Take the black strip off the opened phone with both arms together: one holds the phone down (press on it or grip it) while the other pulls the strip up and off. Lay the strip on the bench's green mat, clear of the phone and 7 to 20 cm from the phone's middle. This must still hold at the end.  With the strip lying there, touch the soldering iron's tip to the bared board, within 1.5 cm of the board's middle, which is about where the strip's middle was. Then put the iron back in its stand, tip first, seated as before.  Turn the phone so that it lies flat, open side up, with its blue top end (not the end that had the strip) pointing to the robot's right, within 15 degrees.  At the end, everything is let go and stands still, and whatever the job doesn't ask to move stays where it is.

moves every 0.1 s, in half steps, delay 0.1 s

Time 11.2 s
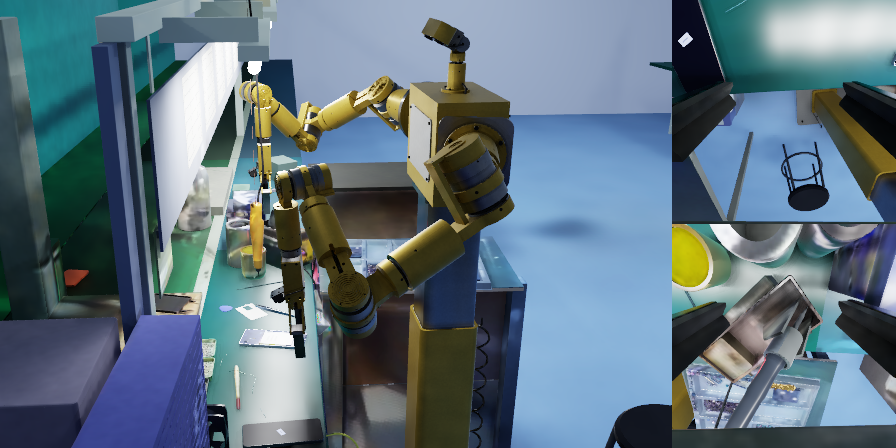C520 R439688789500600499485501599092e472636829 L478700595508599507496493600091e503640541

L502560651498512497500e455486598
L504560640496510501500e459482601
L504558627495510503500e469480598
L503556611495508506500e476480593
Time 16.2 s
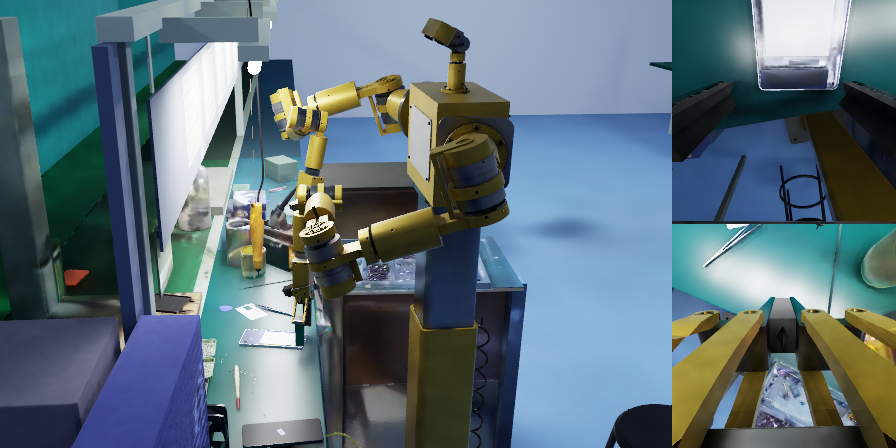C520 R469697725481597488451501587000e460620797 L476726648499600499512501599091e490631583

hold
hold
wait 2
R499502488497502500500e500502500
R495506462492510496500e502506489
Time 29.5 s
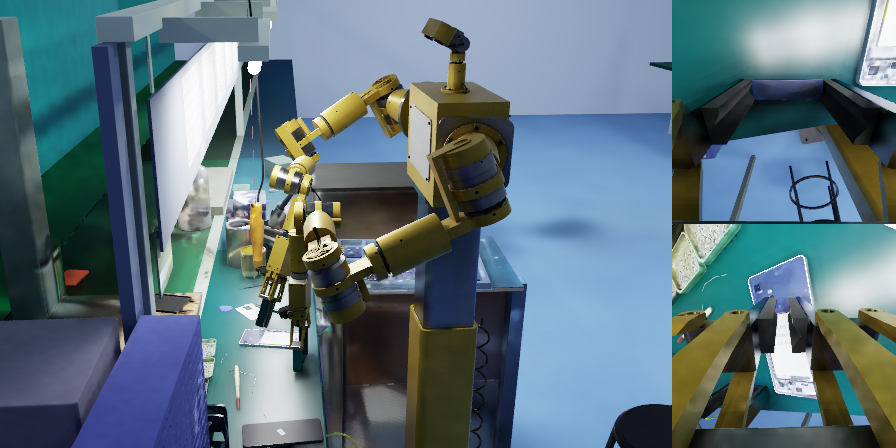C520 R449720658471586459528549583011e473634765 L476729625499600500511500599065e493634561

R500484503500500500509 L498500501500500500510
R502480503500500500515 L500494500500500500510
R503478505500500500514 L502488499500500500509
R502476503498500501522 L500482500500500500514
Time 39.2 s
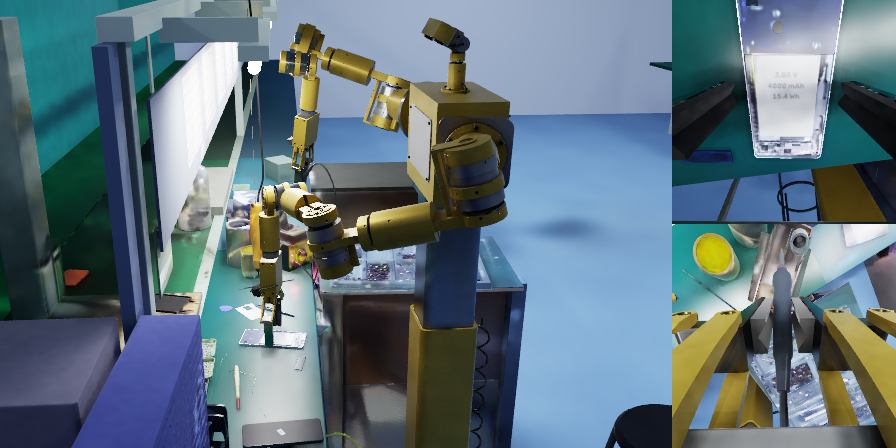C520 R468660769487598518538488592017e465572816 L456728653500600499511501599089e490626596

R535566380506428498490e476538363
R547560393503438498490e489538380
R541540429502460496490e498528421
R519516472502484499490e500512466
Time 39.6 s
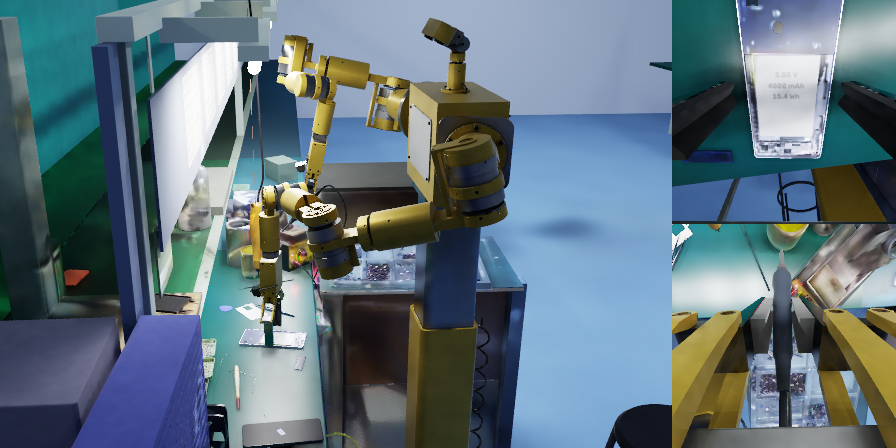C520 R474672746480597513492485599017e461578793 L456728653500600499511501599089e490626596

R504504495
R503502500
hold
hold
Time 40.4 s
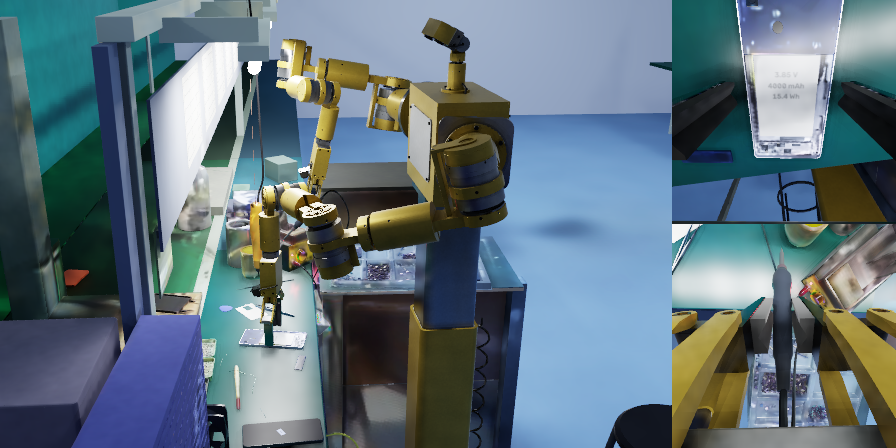C520 R475676739480597510487487598017e461582786 L456728653500600499511501599089e490626596

R533592288468482493490e511586401
R554600265465480495490e526602391
R571596268465480495490e540606391
R582580290469480495490e549598404
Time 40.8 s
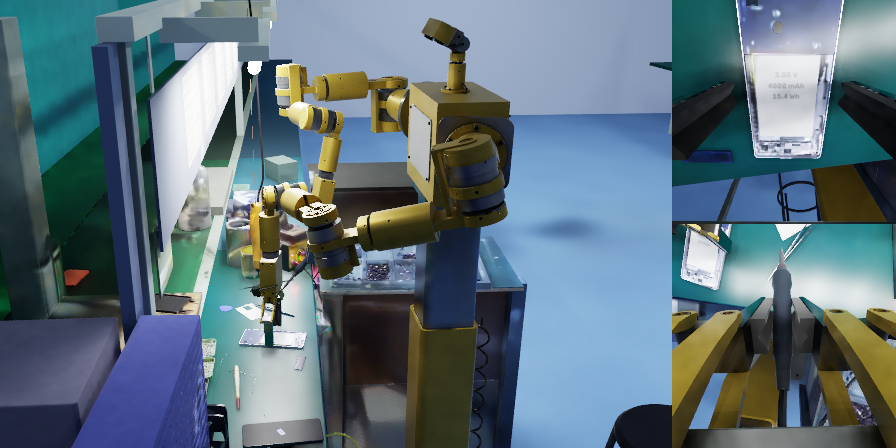C520 R480694692482597483475513596017e464598768 L456728653500600499511501599089e490626596

R576558341476484497490e548578426
R556534406486490498490e535548456
R530514466496496498490e514520482
R510504493
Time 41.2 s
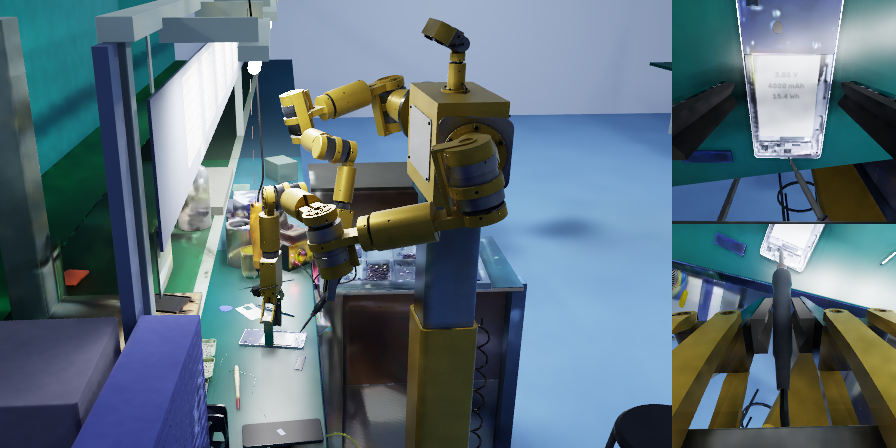C520 R492704664486593467466527590017e472612754 L456728653500600499511501599089e490626596

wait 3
R503502500
hold
R503504500
R502506499
R503506500
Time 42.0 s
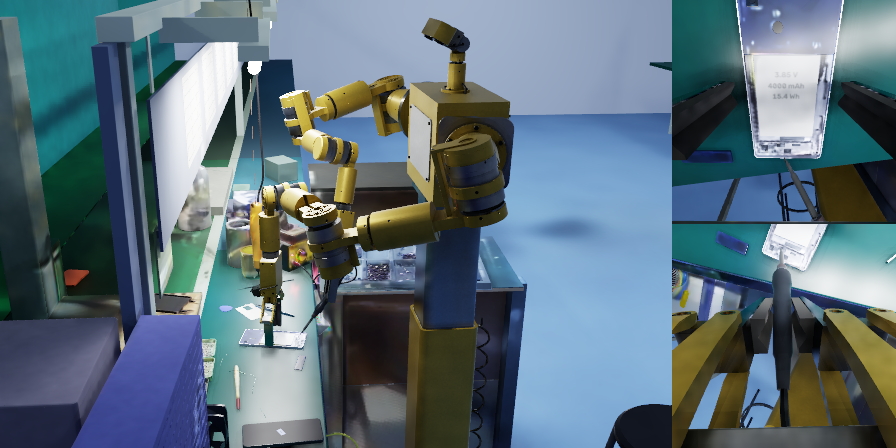C520 R493704663486593467466527590017e472613753 L456728653500600499511501599089e490626596

R503504500
R501504502
R500504500e499516506
R500506500e501518504
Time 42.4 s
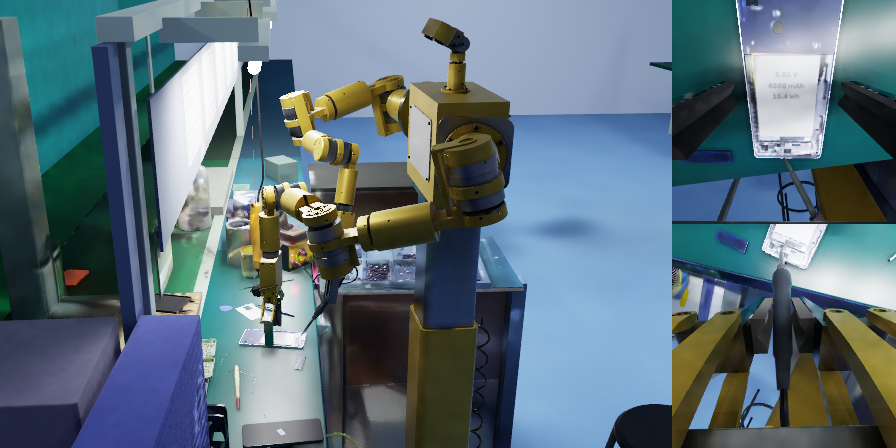C520 R493705663486593467466527590017e473614753 L456728653500600499511501599089e490626596

R504506499
R503506500
R501506502
R501504502
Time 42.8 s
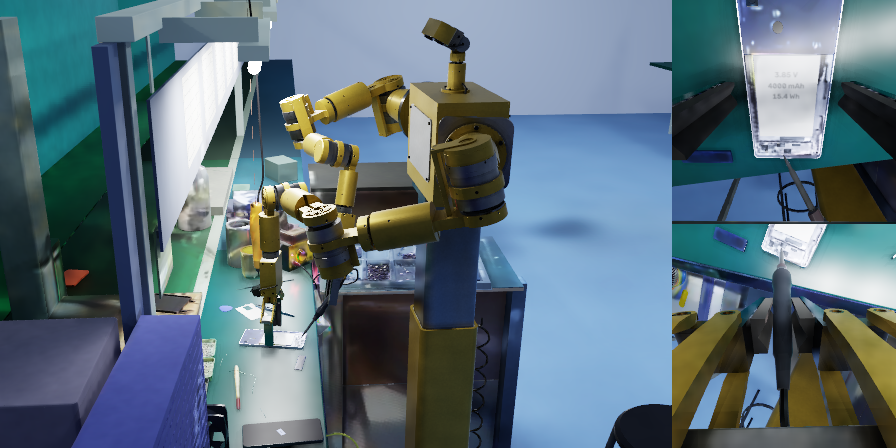C520 R493706663486593466466527590017e473616753 L456728653500600499511501599089e490626596

R500504500
R500506500
R500506500
R501506502e502516506
R501504502e502516506
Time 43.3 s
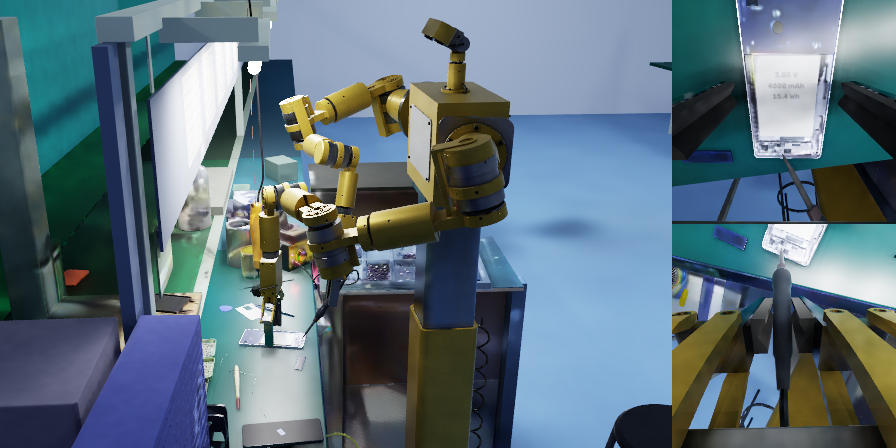C520 R493707662486593466466527590017e473617753 L456728653500600499511501599089e490626596

R503506500
R500506500
R501506502
R503506500
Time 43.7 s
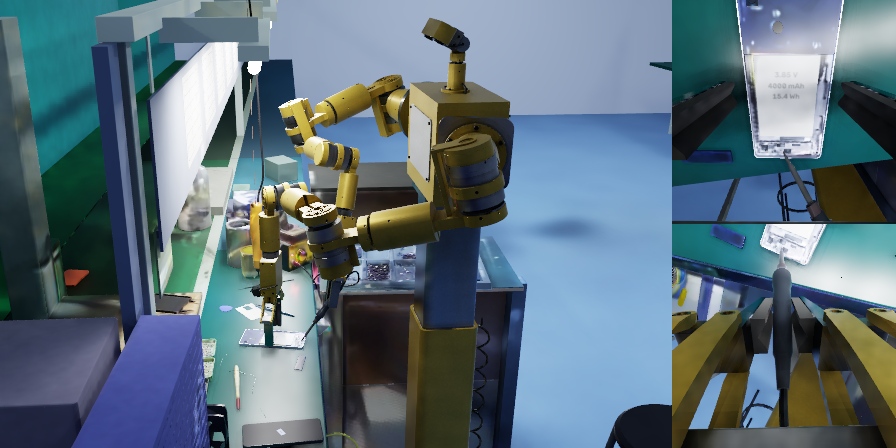C520 R494708663486593466466527590017e474619753 L456728653500600499511501599089e490626596

R500500500
R500500500
hold
R501500502
hold
R504474512502504499490
R509450523502508499490
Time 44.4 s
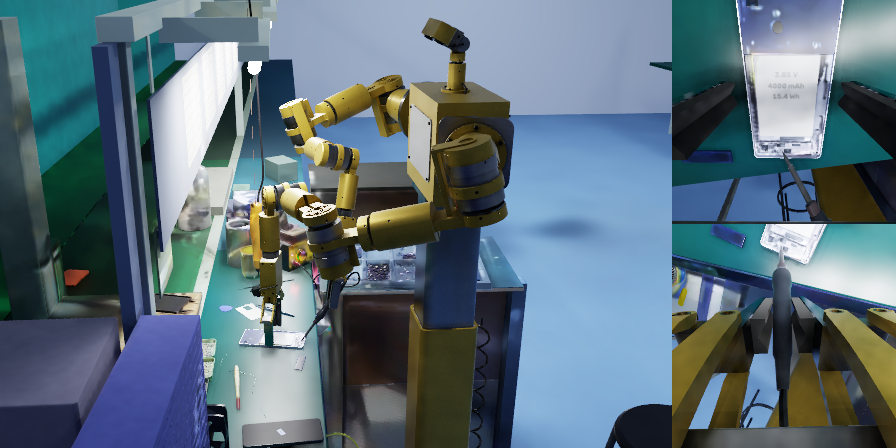C520 R494708663487593467466527590017e473618753 L456728653500600499511501599089e490626596

R513430542503516498490
R517418562508524497490
R513428552506520498490
R511442539502514499490
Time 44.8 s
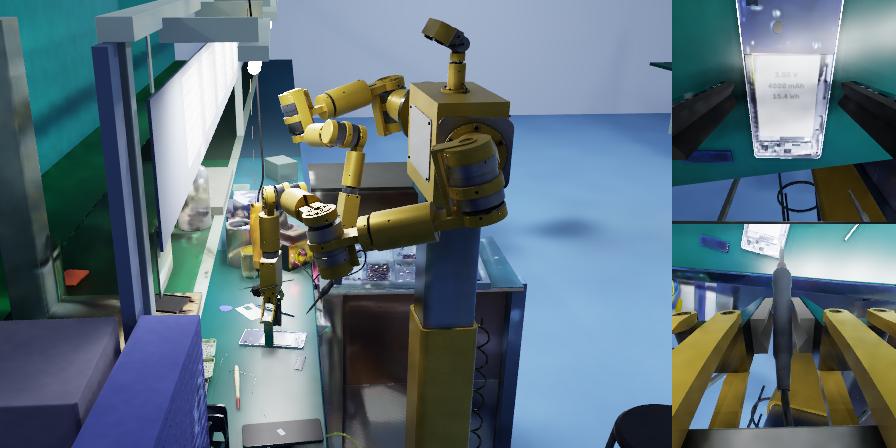C520 R498694674485595474481523595017e472611753 L456728653500600499511501599089e490626596

R505470521500508500490
R500490503
hold
hold
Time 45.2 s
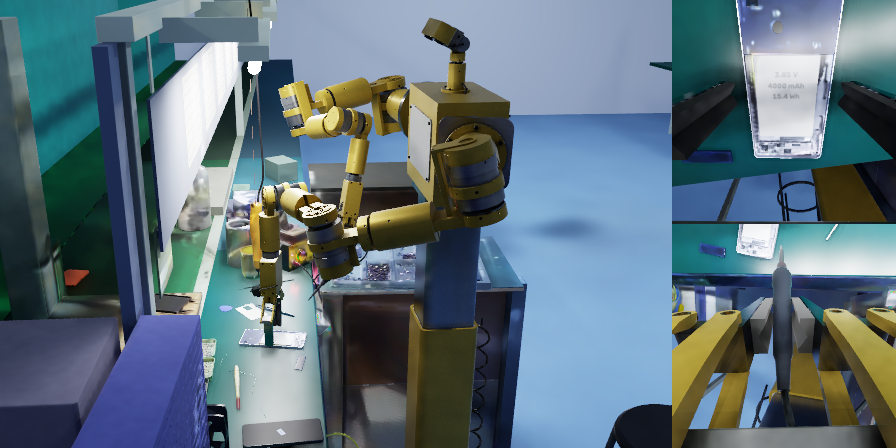C520 R499689678484595475485523596017e471607753 L456728653500600499511501599089e490626596

hold
R493498510502502499490e496498505
R472494537505510497490e483494524
R447486570509520496490e471488550
R425476602511528495490e460482575
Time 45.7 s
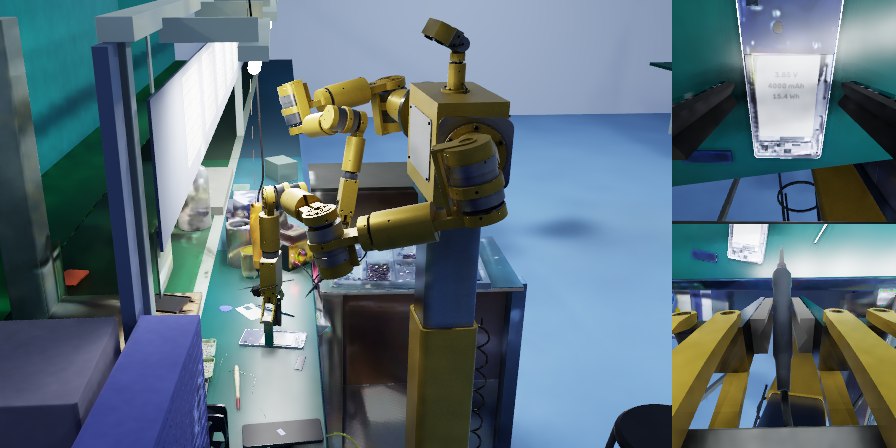C520 R495688684484596479491520597017e469606758 L456728653500600499511501599089e490626596

R413466630511534492490e454476601
R410454652511540492490e455472620
R414446669513542494490e463468631
R425440678511542495490e475466641
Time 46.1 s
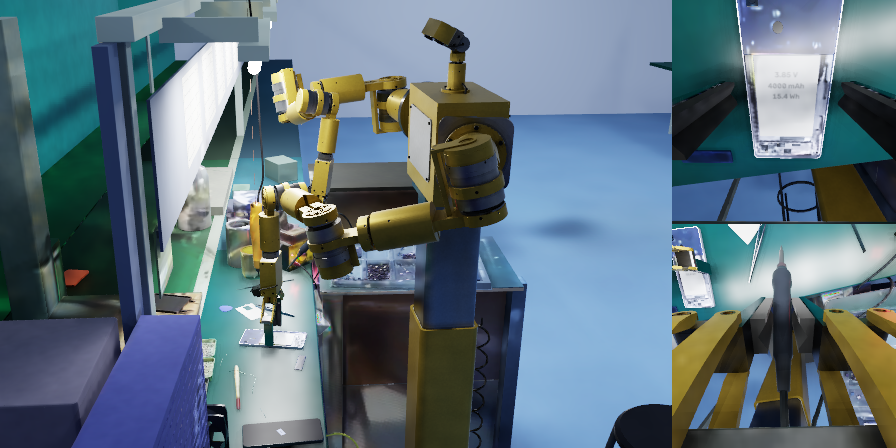C520 R479680713487599492517510598017e461601778 L456728653500600499511501599089e490626596

R440436682509542496490e488466646
R457438678509540496490e502468641
R473442666509536499490e512470631
R485450648507532500490e522476617
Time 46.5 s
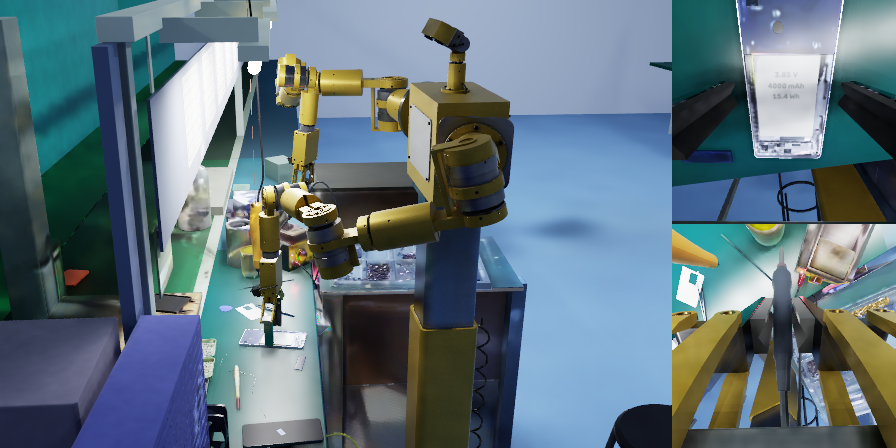C520 R469667751490599504545501589017e458595806 L456728653500600499511501599089e490626596

R495460624506526501490e525482597
R500470593503520500490e523488574
R501482553502512499490e516494543
R499494520e506496515
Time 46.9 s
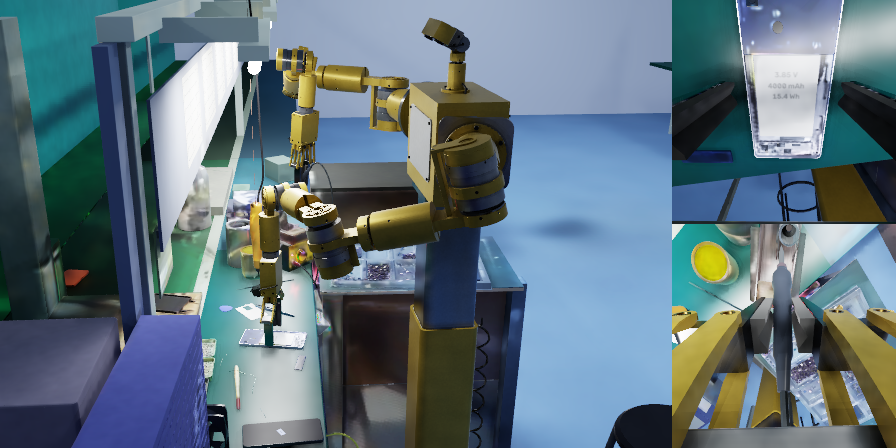C520 R469659775492599509559497581017e462591824 L456728653500600499511501599089e490626596

hold
hold
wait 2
R497506502
R493510505
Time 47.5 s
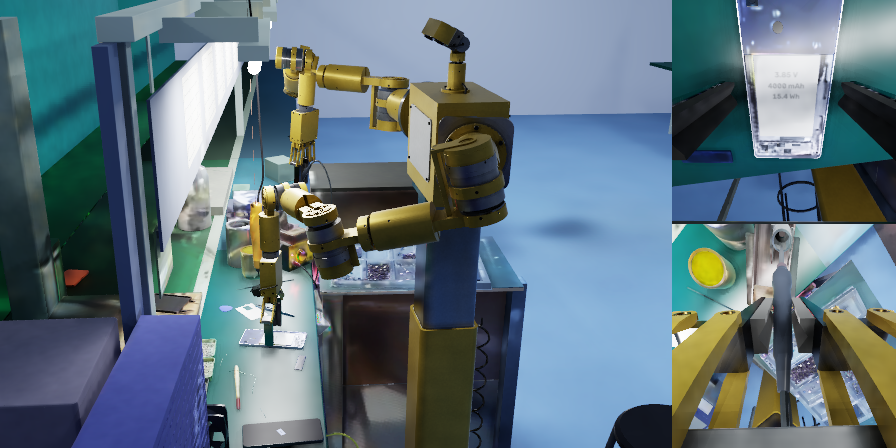C520 R468659776492599509560498580017e463591827 L456728653500600499511501599089e490626596

R495512506
R495512506e506488513
R495510506503502500490e506484513
R493506507
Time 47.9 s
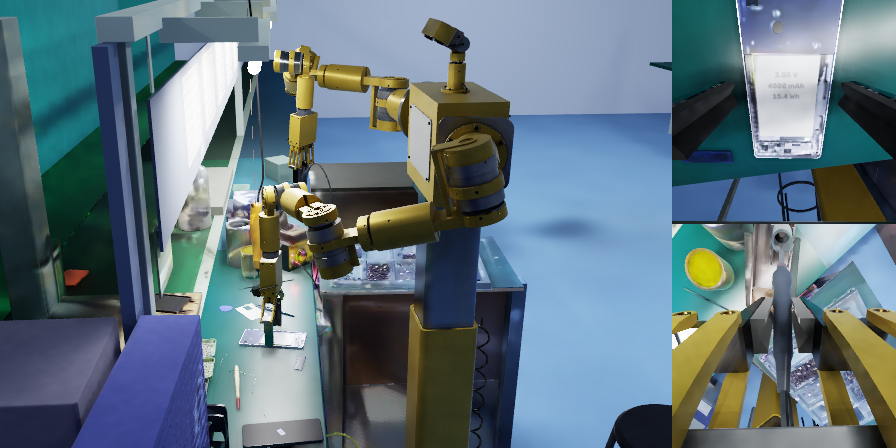C520 R467661777492599510560497580017e464591829 L456728653500600499511501599089e490626596

R495506503
R498506504
R498506504
R497506502
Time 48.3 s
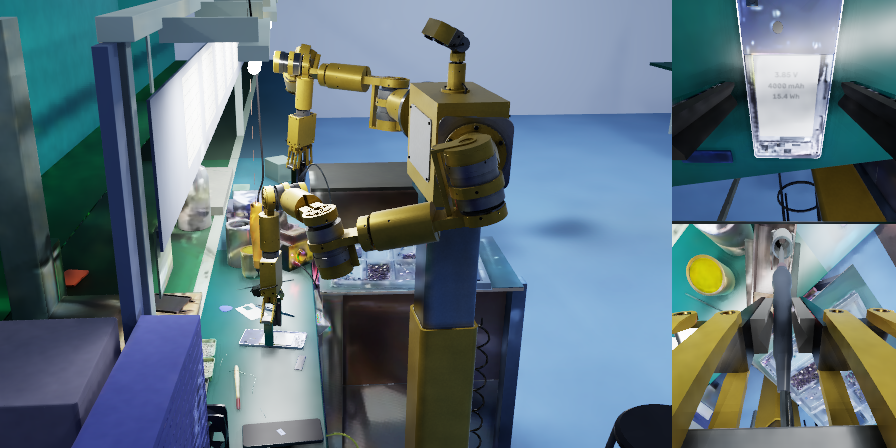C520 R466662778491599510561497579017e465590830 L456728653500600499511501599089e490626596

R497506502e506490513
R498506504e506486513
R496502505
R497502502
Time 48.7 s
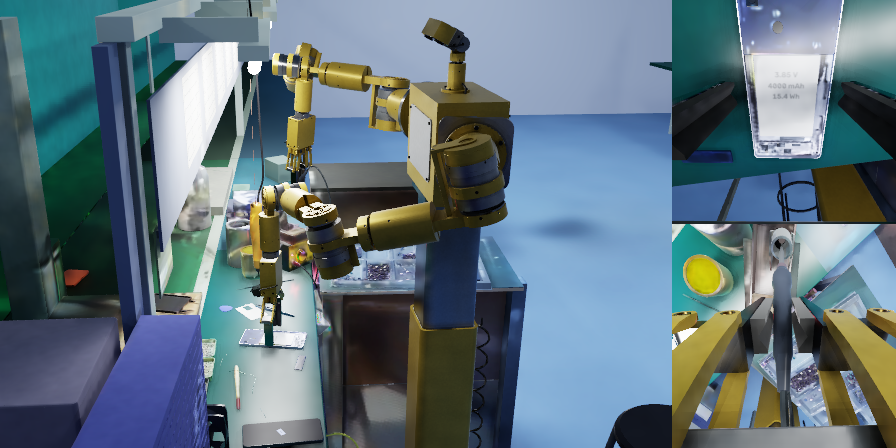C520 R466664778492599511561497579017e465589831 L456728653500600499511501599089e490626596

R498504501
R500504503
R500504503
R498504504
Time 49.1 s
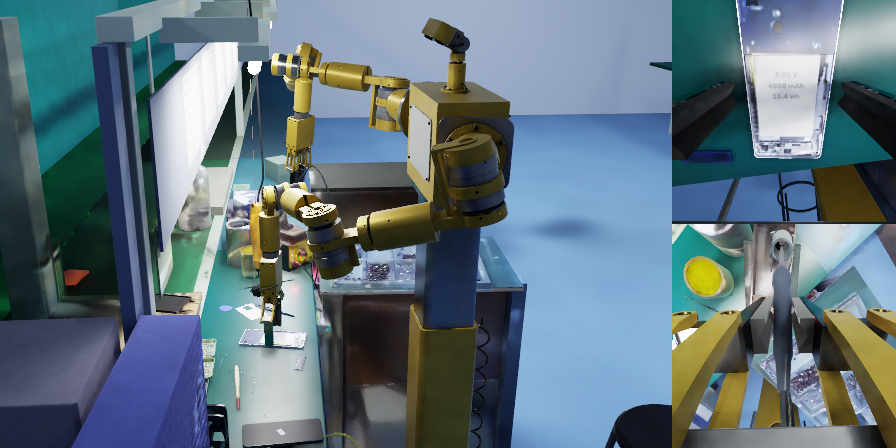C520 R465664779491599510561497579017e466589832 L456728653500600499511501599089e490626596

R497504502e507488510
R498504501e507486510
R496502505
R497504502
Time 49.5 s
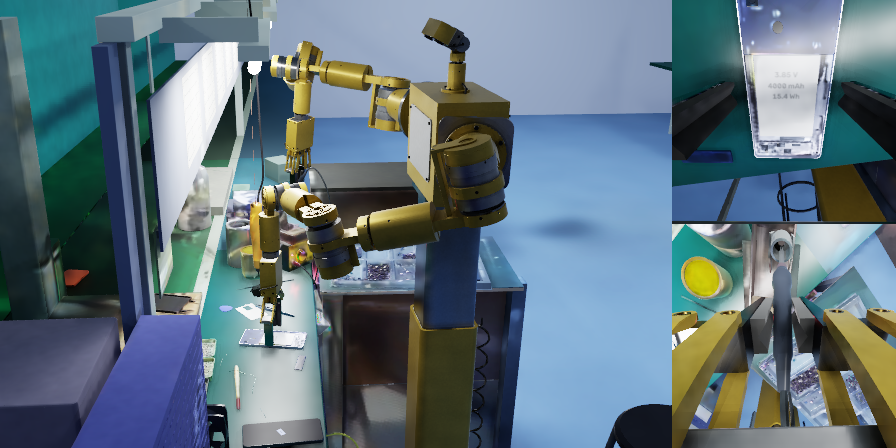C520 R465665779492599511561497579017e466588833 L456728653500600499511501599089e490626596

hold
hold
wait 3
R498502501
R497506502
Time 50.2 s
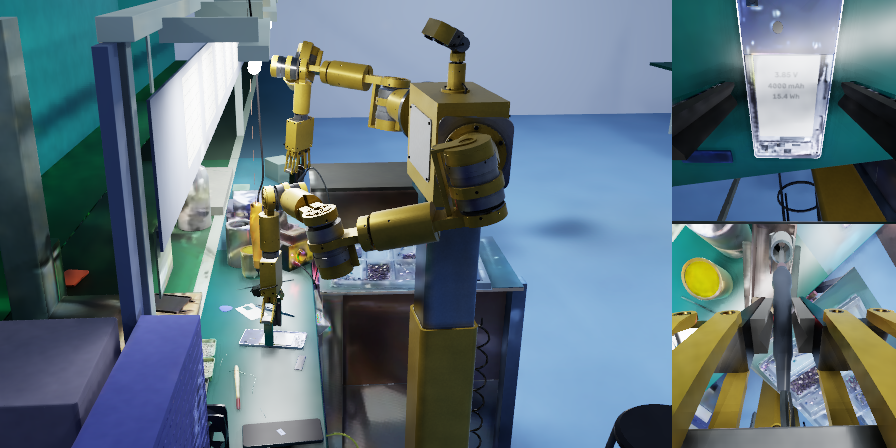C520 R464665779491599510561497579017e467588833 L456728653500600499511501599089e490626596

R498508504
R498506504
R500506503
R498506501
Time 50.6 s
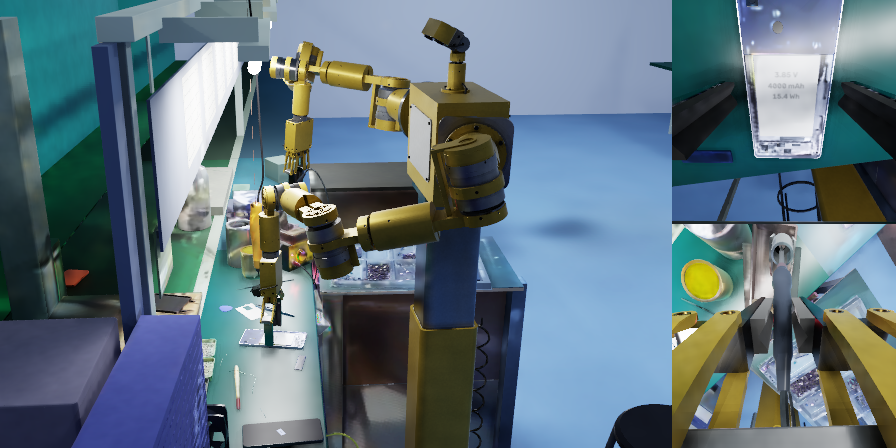C520 R464667780491599510561497579017e467588834 L456728653500600499511501599089e490626596

R498504501e506488508
R500504503e507486510
R496502505
R497502502
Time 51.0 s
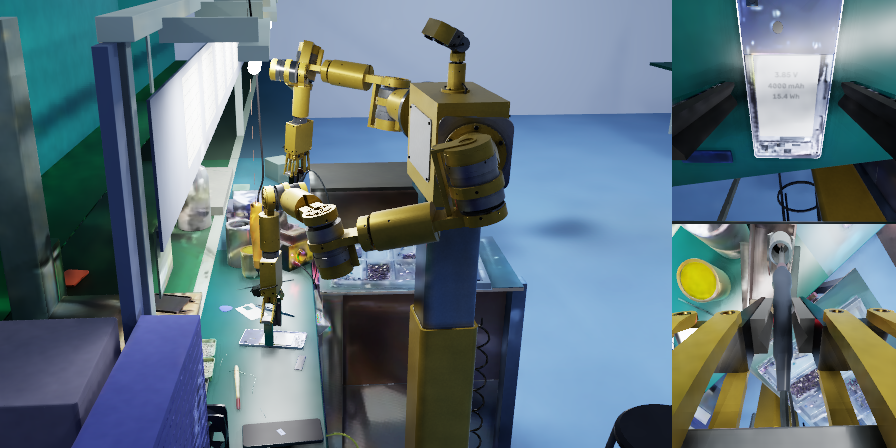C520 R464668780492599511561497579017e468587835 L456728653500600499511501599089e490626596

R498504501
R498504501
R497504502
R497506502
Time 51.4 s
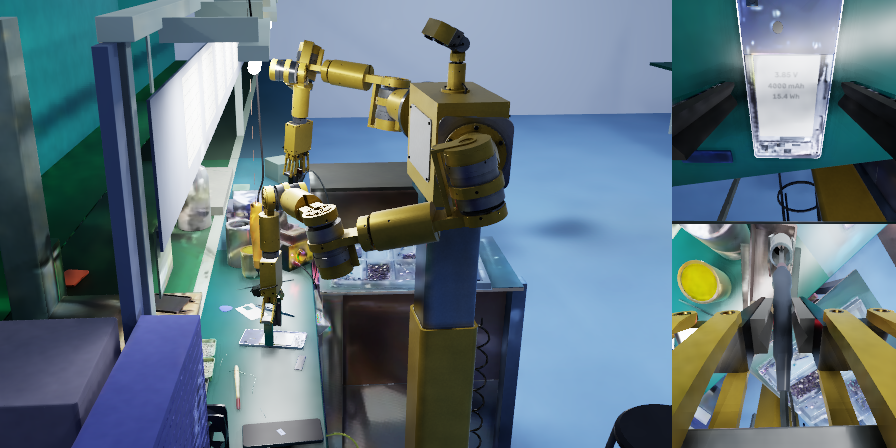C520 R463668781491599510561497579017e468587836 L456728653500600499511501599089e490626596

R498506501e506488508
R500504503e507486507
hold
hold
